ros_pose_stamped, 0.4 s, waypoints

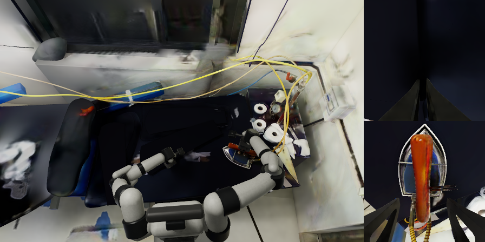R 424 -416 157, 0 1 -100, 90 -43 0, 68. L 389 52 38, 7 0 -100, -89 -45 -6, 9. Camera -97 -33 1386, 51 -1 -86, -7 -100 -2
right_pose: {position: {x: 0.4237, y: -0.4157, z: 0.1574}, orientation: {x: -0.846, y: -0.533, z: -0.003, w: 0.002}}
right_gripper: {position: 0.0684}
left_pose: {position: {x: 0.3892, y: 0.0522, z: 0.0385}, orientation: {x: -0.851, y: 0.524, z: -0.031, w: 0.019}}
left_gripper: {position: 0.0088}

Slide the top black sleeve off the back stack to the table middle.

right_pose: {position: {x: 0.4236, y: -0.4159, z: 0.1575}, orientation: {x: -0.846, y: -0.533, z: -0.003, w: 0.002}}
right_gripper: {position: 0.0697}
left_pose: {position: {x: 0.3007, y: 0.0863, z: 0.0304}, orientation: {x: -0.819, y: 0.574, z: -0.003, w: -0.002}}
left_gripper: {position: 0.0000}
